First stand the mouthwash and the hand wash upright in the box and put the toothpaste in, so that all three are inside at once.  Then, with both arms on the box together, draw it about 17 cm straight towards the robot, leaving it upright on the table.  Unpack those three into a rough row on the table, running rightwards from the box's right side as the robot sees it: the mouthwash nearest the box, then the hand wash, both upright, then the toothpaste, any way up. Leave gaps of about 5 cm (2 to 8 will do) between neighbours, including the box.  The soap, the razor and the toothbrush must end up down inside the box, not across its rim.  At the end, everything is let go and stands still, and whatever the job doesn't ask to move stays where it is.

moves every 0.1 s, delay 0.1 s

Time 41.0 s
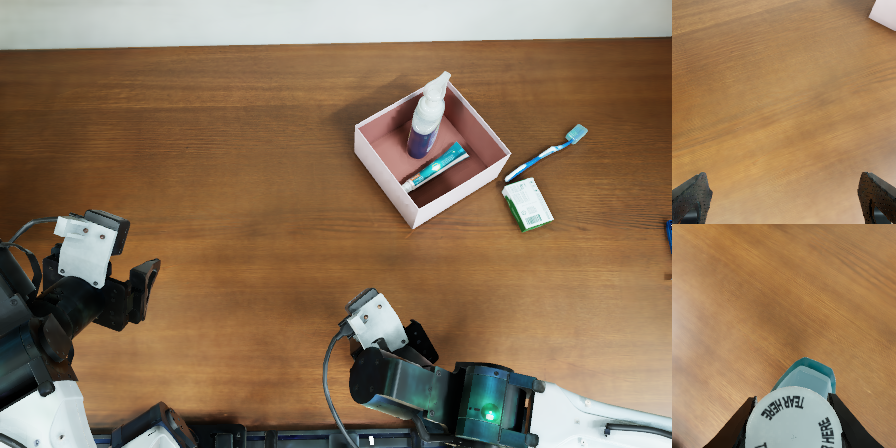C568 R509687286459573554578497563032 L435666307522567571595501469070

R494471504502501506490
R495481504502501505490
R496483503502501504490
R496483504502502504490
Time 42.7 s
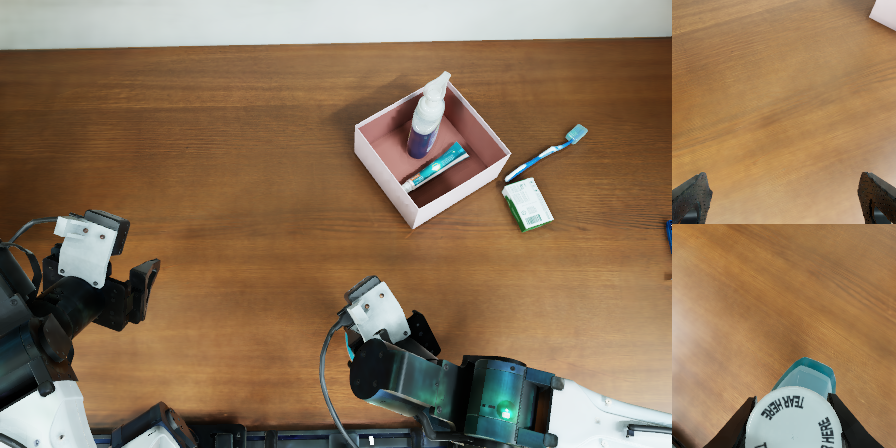C568 R508677288457571556579499561032 L435666307522567571595502469070

R513473540500513501490
R515477542500514500490
R514483538500513500490
R511489532499511499490
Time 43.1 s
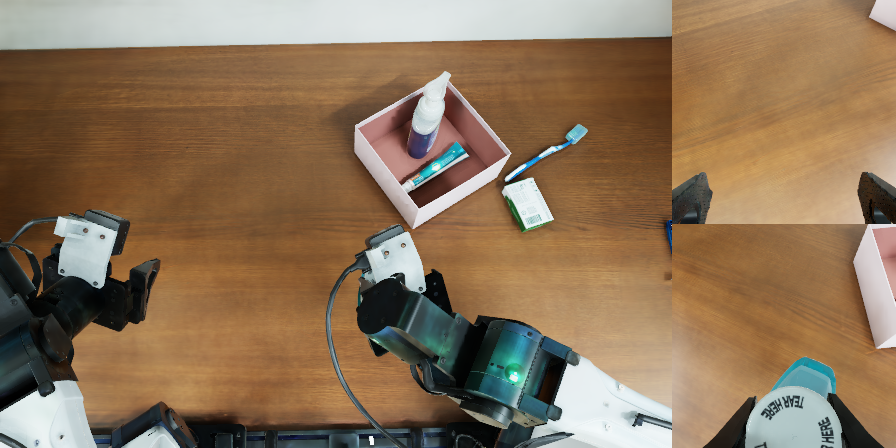C568 R513668301468569565589500545032 L435666307522567571595502469070

R512492533499512499490
R513492535500514499490
R513493532500513499490
R514493533500515500490
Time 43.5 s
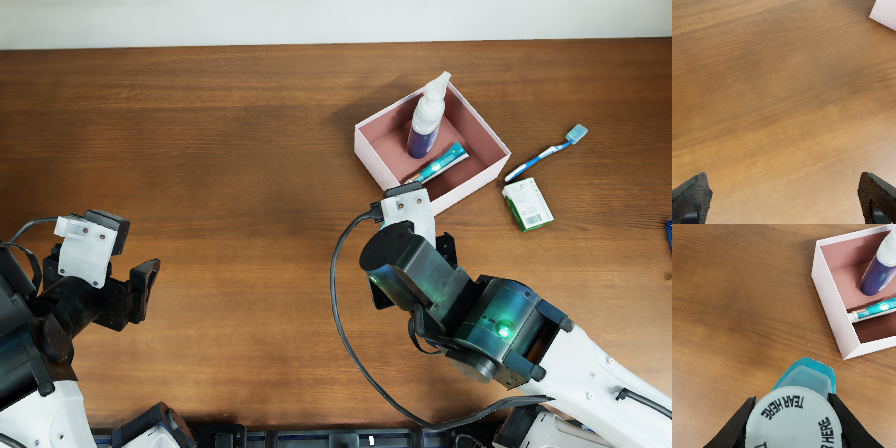C568 R518665313480570569596499529032 L435666307522567571595502469070

R517493536500518500490
R515495531501516500490
R516496532501517500490
R517495534501519501490
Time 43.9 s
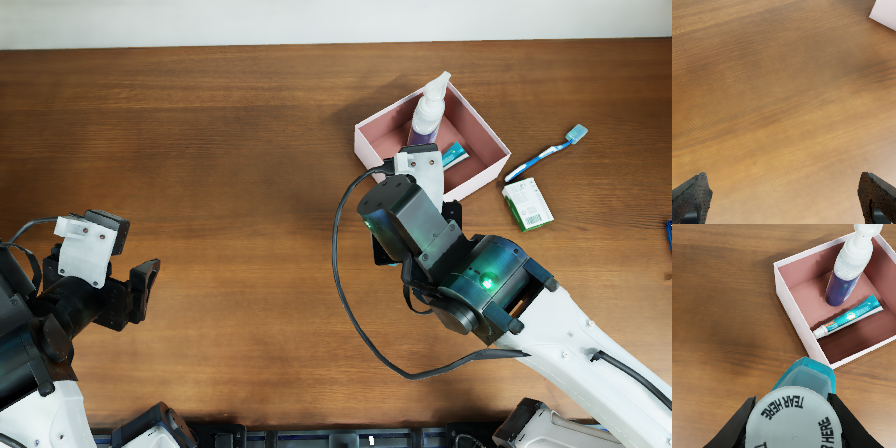C568 R522663324492570571599498513032 L435666307522567571595502469070

R515495531501517501490
R517496532501517500490
R519496534501518500490
R518497531501517500490
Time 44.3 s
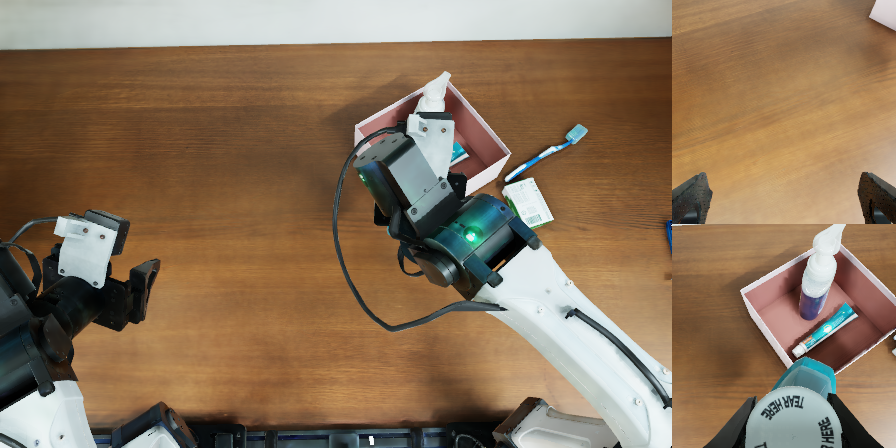C568 R526661334505570572600498495032 L435666307522567571595502469070

R521499531501517500490
R523499533501518500490
R523499532501517500490
R526504531501517500490
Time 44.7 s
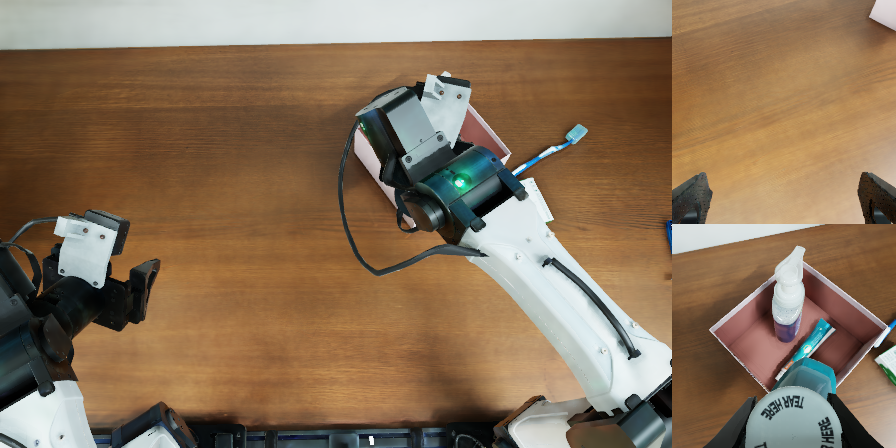C568 R532660345518569570597499477032 L435666307522567571595502469070

R529507530502517500490
R525507523502514500490
R523518515501512499490
R520526510500511499490
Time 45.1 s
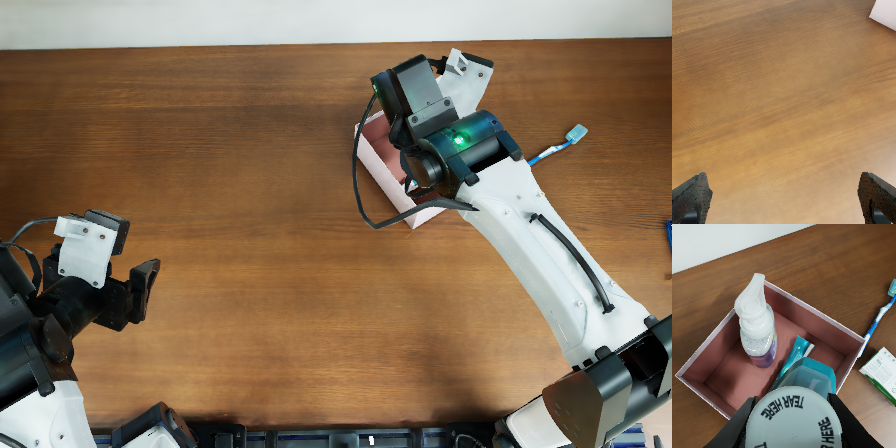C568 R540663354529569566592499462032 L435666307522567571595502469070

R518527505499509498490
R516541499496508497490
R512546497496507497490
R507547494497505497490
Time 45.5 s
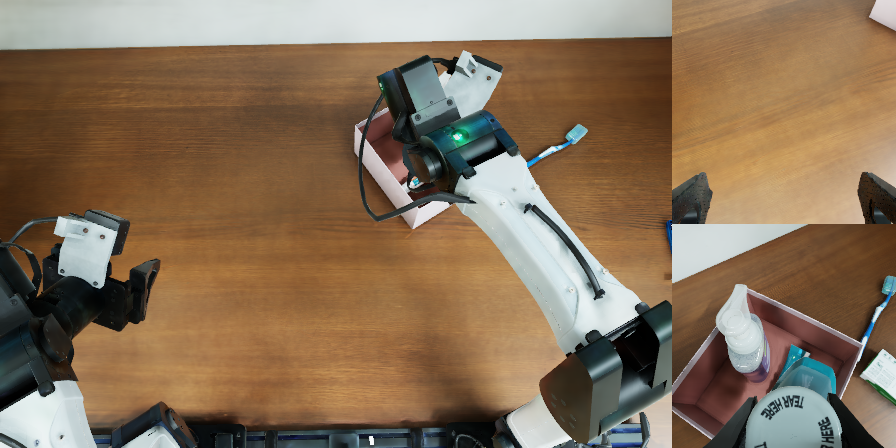C568 R543668356533568566589501454032 L435666307522567571595502469070

R504546492497503497490
R504534492497502497490
R503530491497501497490
R501528492498500497490
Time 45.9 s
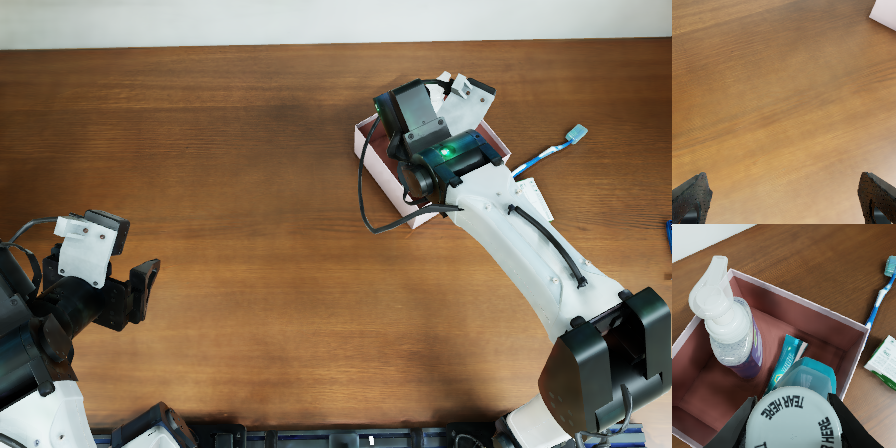C568 R544678356535568564587501451032 L435666307522567571595502469070

R500528491497500496490
R500527491496500497490
R501524493497500498490
R502524494497501498490
